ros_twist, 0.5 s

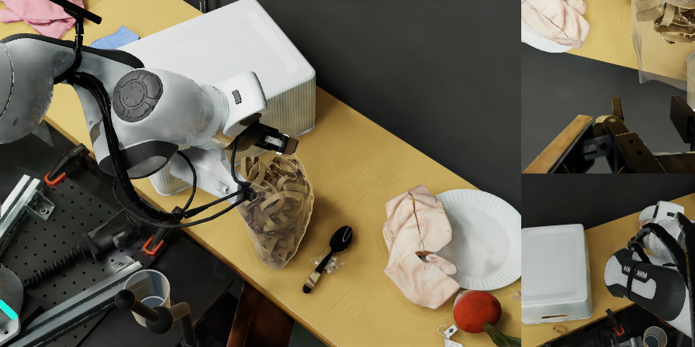R 457 -285 307, 63 -18 -76, -4 96 -26, 45. Camera -137 -742 1287, 44 37 -82, 64 -77 0

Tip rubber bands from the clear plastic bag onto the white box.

twist: {linear: {x: 0.019, y: -0.023, z: -0.076}, angular: {x: 0.01, y: -0.10, z: 0.04}}
gripper: {position: 0.046}
